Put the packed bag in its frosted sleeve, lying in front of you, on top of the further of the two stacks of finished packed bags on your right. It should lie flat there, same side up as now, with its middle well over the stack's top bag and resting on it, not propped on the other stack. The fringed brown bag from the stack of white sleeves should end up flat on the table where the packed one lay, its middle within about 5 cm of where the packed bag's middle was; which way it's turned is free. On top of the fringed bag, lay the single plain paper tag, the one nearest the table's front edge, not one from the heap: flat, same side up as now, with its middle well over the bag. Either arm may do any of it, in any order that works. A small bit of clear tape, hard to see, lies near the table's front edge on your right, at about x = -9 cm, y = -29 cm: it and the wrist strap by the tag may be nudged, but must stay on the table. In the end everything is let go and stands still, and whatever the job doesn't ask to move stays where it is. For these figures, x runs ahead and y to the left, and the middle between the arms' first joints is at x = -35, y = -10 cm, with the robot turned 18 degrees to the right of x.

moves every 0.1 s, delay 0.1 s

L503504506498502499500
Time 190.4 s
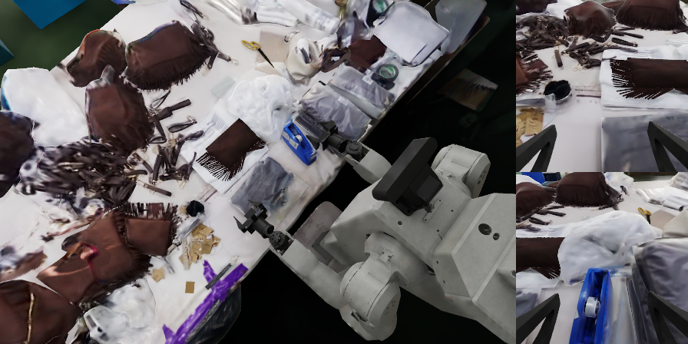C573 R561804393431535563568503573089e675793282 L481807301432538563567497574089e604793201

L506508513496503497500
L514519527492507494500
L519525539489509492500
L523532549486512490500
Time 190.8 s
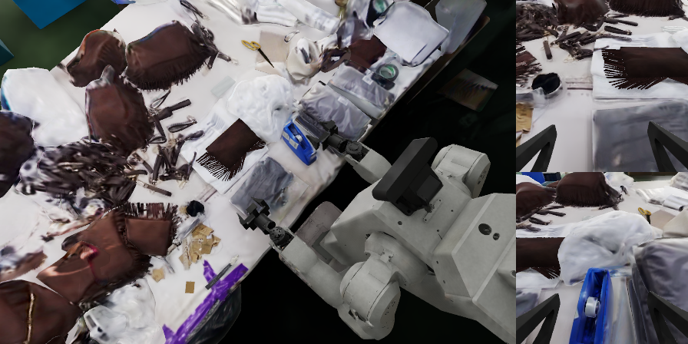C573 R561804393431535563568503573089e675793282 L486812308439547563571498570089e600794202

L523534553484513489500e458516523
L521535551486512490500e460515526
L517534546488510493500
L513531534492506496500
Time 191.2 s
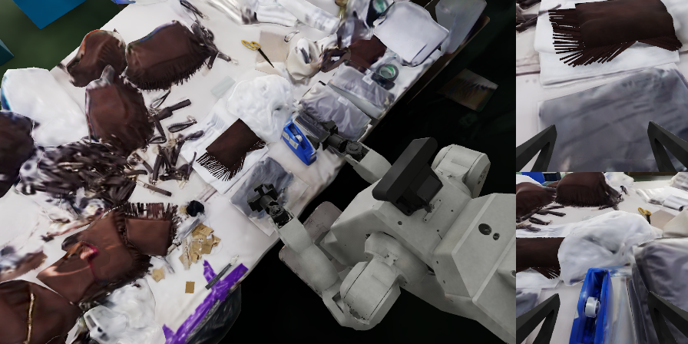C573 R561804393431535563568503573089e675793282 L497827327459568561582499557089e588799210

L510528525495503498500
L508520515
L505513509
L501505505
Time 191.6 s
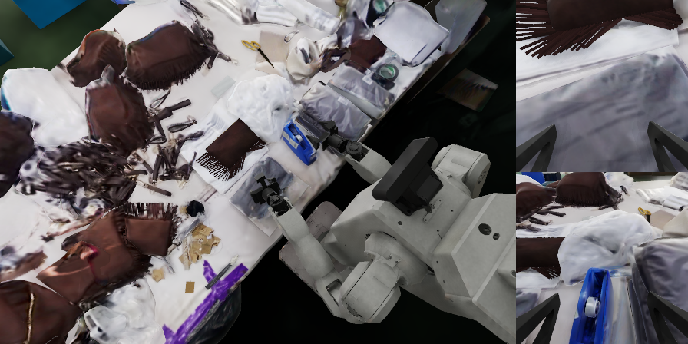C573 R561804393431535563568503573089e675793282 L501838335464573558585499553089e584801216

L499500503
L499498502
L500498503
L500499502
L500498502
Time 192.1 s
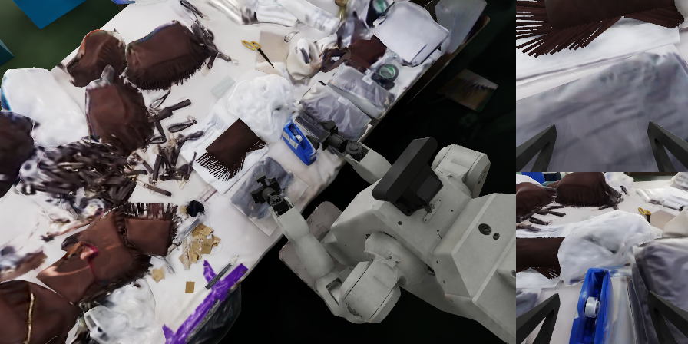C573 R561804393431535563568503573089e675793282 L501839336464573558585500553089e584801217

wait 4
L500503500
L500506500
L500507500
L500508500
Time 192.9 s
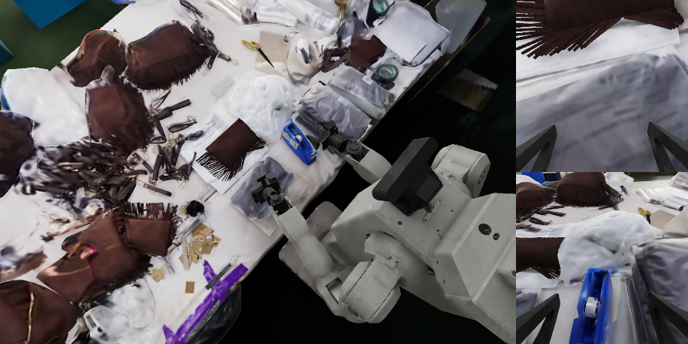C573 R561804393431535563568503573089e675793282 L501839336464573558585500553089e584801217

L500508500
L500507500
L500507500
L500507500
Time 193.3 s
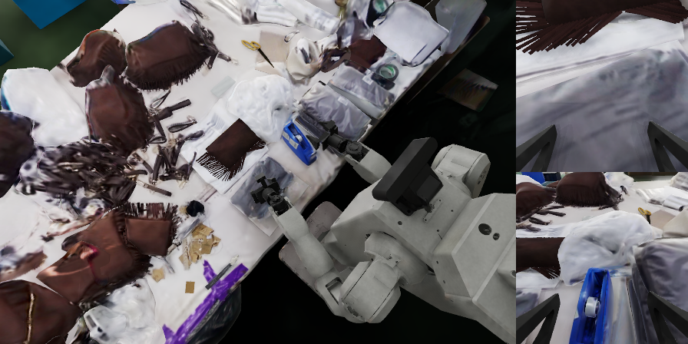C573 R561804393431535563568503573089e675793282 L501842336464573558585500553089e584801217

L500507500
L500507500
L500508500
L500507500
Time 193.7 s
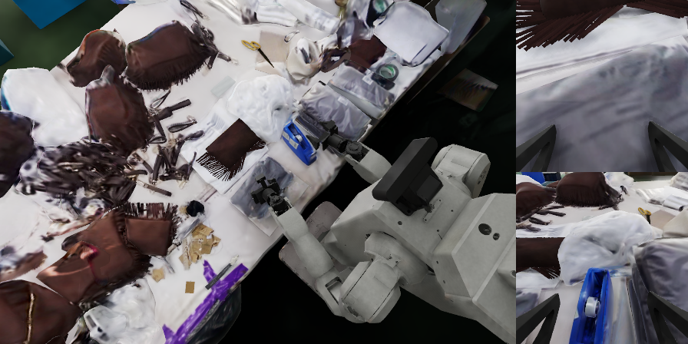C573 R561804393431535563568503573089e675793282 L501844336463573558585500553089e584801217

L500509499
L500500500500500500500
L500500500
hold
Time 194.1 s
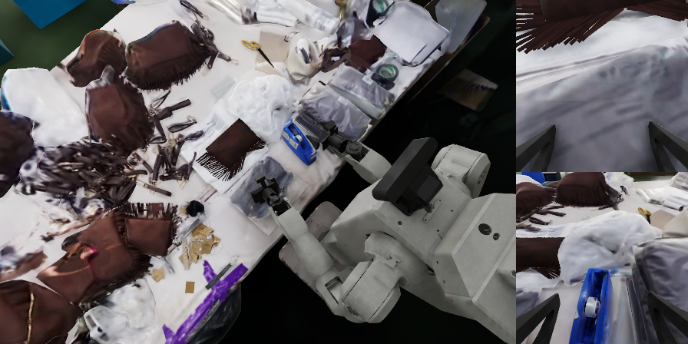C573 R561804393431535563568503573089e675793282 L500845337463572559585500553089e584801217

hold
L501502499
R500500497502498499500 L501504498
R500500493505496499500 L501506498
R501500485510490498500 L502512496
R503502478514486496500 L503517494
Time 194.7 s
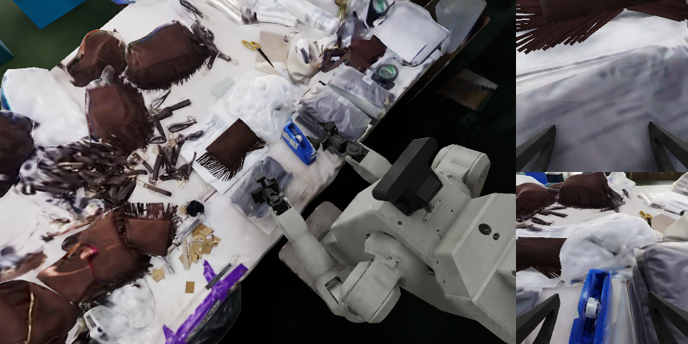C573 R560804391428532562565499576089e679792283 L500845337463571559585500553089e584801218

R505504472518482494493 L506520491498501498500
R505503469520480493493 L509523488497502497500
R504503467521478493492 L517523481497504497500
R505503468521479494500 L523523475496506497500
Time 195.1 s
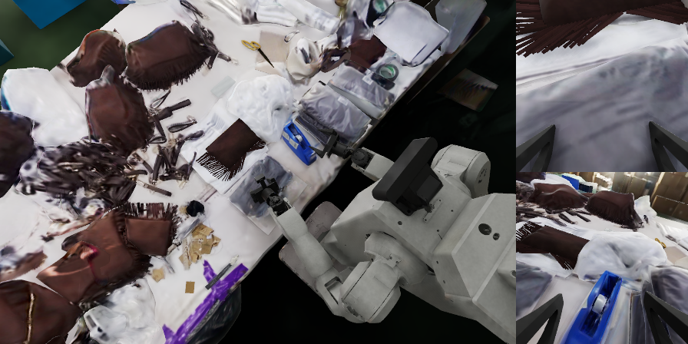C573 R561803380416522549544474586081e695786291 L500845338462569562585500552089e584801216

R505503467521479494494 L532522467495508497500
R504504466521479493500 L536520464495510497500
R504504467521478493493 L538519462495511497500
R504502468521478494495e527479541 L537517462495510497500
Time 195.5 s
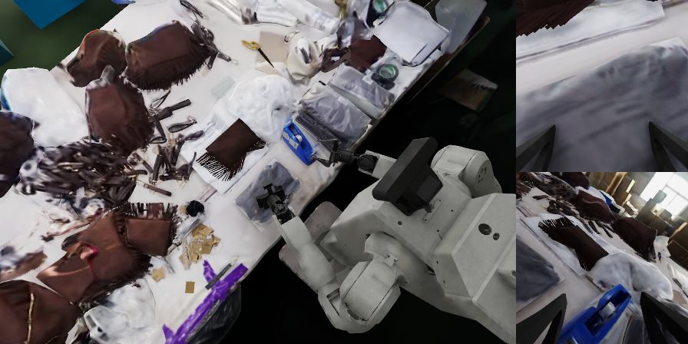C573 R562804367406517529515445582074e710778303 L509847331469569565591500543089e584798204

R505504468521479495494 L536517462495510498500
R505506467521479496500 L537517462496510498500
R508512467521479500500 L537517462496511497500
R510518466520479503500 L537516461495510497500
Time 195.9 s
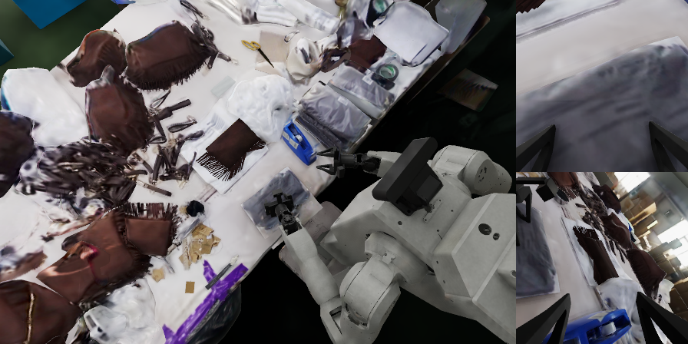C573 R563805353401516505490422562067e718771317 L520847321478569569595501530089e584793189

R514530467519480505500 L535516463495510497500
R515534467518479508500e501495525 L533516465495509498500
R516537467518479508500e496500525 L527513471495507498500
R515537470519479509500 L521509475495505497500
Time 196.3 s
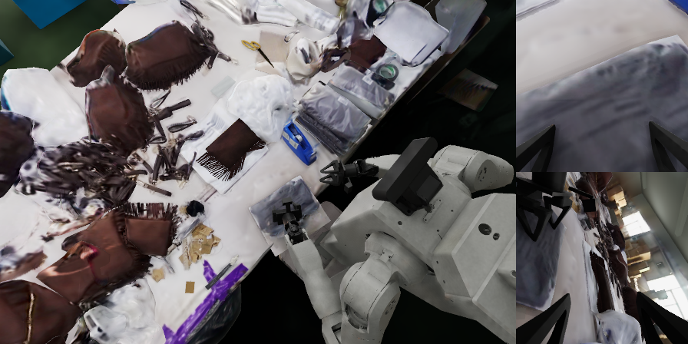C573 R569816337403508479485407534067e719768325 L530847312486569571598501518089e582787177

R514535474518480510500 L514496482495503497500
R513536472517481509500 L509484487496501498500
R510535477513485507500 L498471492499499499500
R506535483510489505500 L489463495501498500500
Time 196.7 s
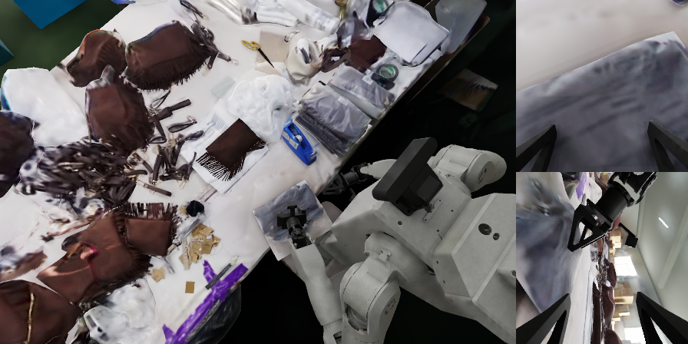C573 R575830324412503453493400507067e715771332 L535844307490573568599499515089e582784172

R501534489506494503500 L471467492501495501500
R497534492503498501500 L462474490502493501500
R496529493 L451483487502490500500
R496527493 L448487485502489500500
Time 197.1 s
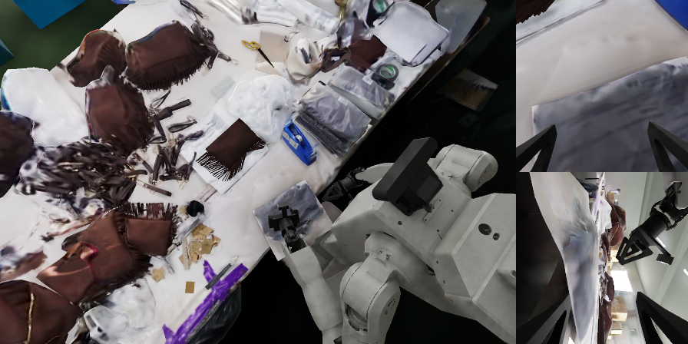C573 R577843319416504446496400499067e709776333 L522831303483571568597501524089e581783171

R497518497e490508502 L445487486502489500500
R497512499e492505504 L445487488502489500500
R498504501 L442486489503489501500
R498501504 L442486489503489501500
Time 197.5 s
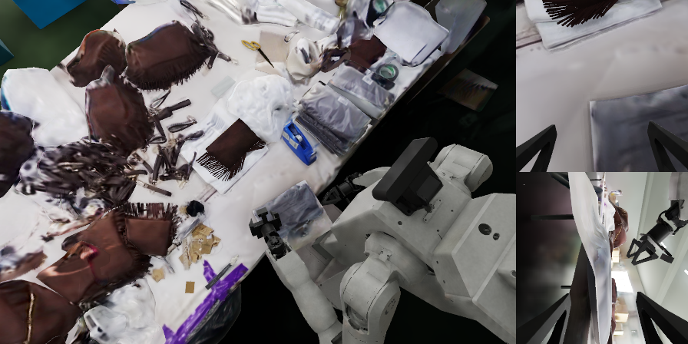C573 R576850316416504446496400499067e706779332 L499827296472570566592501539089e579786174

R499501502 L450488490503490500500
L455489492503491500500
L469492495502494500500
L480495497501496500500e489502503
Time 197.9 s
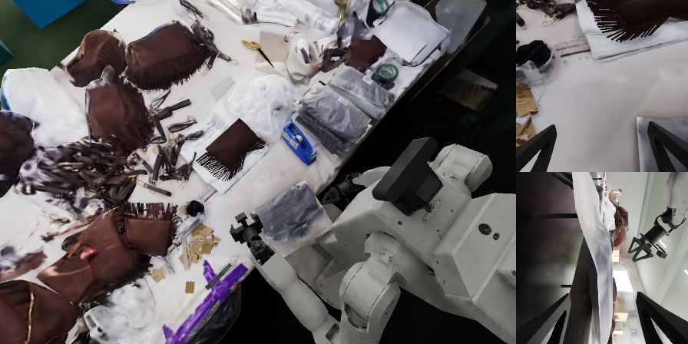C573 R576850316416504446496400499067e705779332 L479822291462567563586501551089e576789179

L492497499e493499498
Re500499505 L498500499
Re500499505
hold
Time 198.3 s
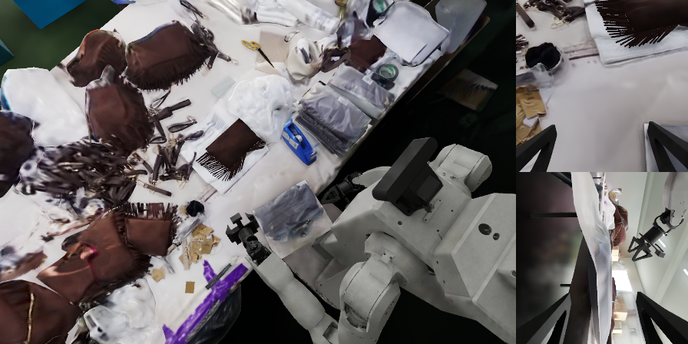C573 R576850316416504446496400499067e705780333 L476821291460567563584499554089e574790180

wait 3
R496500496
R491500494
R483500488
R477500483
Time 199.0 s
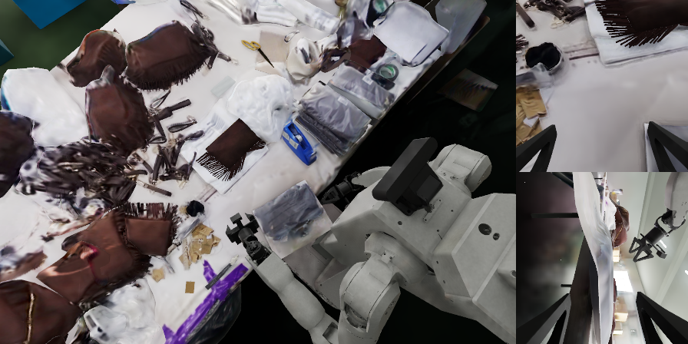C573 R574851316416504446496400498067e704780333 L476821291460567563584499554089e574790180

R474500481
R474500482
R480500488500500501481
R486500492500500501481e491506500
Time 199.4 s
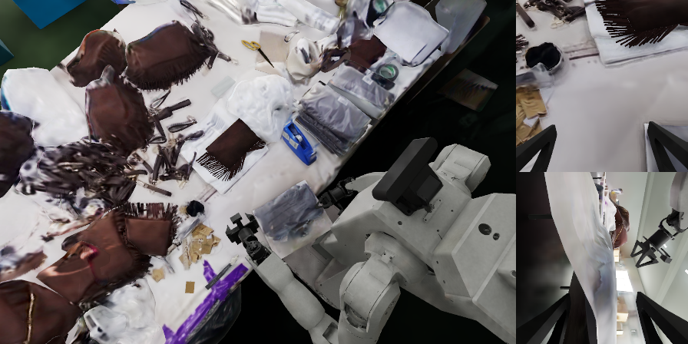C573 R565851309416503447496400499062e699785329 L476821291460567563584499554089e574790180

R493500496501500500465e495502503
R498501500501500500475
R499499502500500500487
hold
